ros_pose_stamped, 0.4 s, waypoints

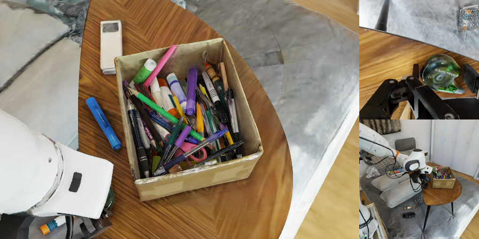R 540 -52 15, 17 -5 -98, 26 97 0, 57. Camera 528 -239 557, 36 29 -89, 65 -76 1
pose: {position: {x: 0.5396, y: -0.0523, z: 0.0154}, orientation: {x: 0.131, y: 0.987, z: -0.013, w: 0.089}}
gripper: {position: 0.0574}

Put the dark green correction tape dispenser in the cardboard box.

pose: {position: {x: 0.5381, y: -0.0527, z: 0.0269}, orientation: {x: 0.131, y: 0.987, z: -0.013, w: 0.089}}
gripper: {position: 0.0174}
